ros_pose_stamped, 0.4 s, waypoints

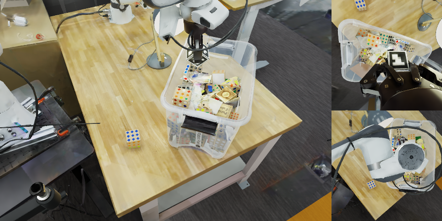R 593 -438 367, 23 5 -97, 68 71 20, 56. Camera 93 -826 831, 42 46 -78, 74 -68 0
pose: {position: {x: 0.5932, y: -0.4385, z: 0.3675}, orientation: {x: 0.376, y: 0.919, z: 0.069, w: 0.100}}
gripper: {position: 0.0563}

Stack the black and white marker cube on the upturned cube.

pose: {position: {x: 0.3878, y: -0.4160, z: 0.3633}, orientation: {x: 0.558, y: 0.815, z: 0.154, w: 0.011}}
gripper: {position: 0.0171}
